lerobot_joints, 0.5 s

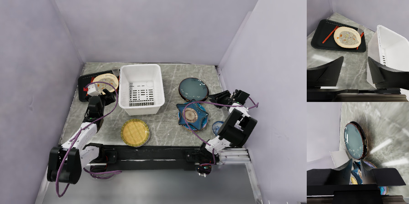R joints -36 89 47 -6 -41 39, 355 -405 115, 80 24 -55, -43 -41 -81, 29. L joints -6 59 23 21 -12 -23, 343 292 161, 96 10 -25, 19 -93 33, 86. Camera -174 17 959, 51 -3 -86, -1 -100 3
{"right_j1.pos": -35.9, "right_j2.pos": 89.1, "right_j3.pos": 47.2, "right_j4.pos": -6.0, "right_j5.pos": -41.2, "right_j6.pos": 39.1, "right_grip.pos": 34, "left_j1.pos": -5.9, "left_j2.pos": 58.7, "left_j3.pos": 22.7, "left_j4.pos": 21.3, "left_j5.pos": -12.4, "left_j6.pos": -22.9, "left_grip.pos": 100}

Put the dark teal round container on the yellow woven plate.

{"right_j1.pos": -35.6, "right_j2.pos": 96.5, "right_j3.pos": 48.3, "right_j4.pos": 0.2, "right_j5.pos": -43.0, "right_j6.pos": 39.3, "right_grip.pos": 34, "left_j1.pos": -5.9, "left_j2.pos": 58.7, "left_j3.pos": 22.7, "left_j4.pos": 21.3, "left_j5.pos": -12.4, "left_j6.pos": -22.9, "left_grip.pos": 100}
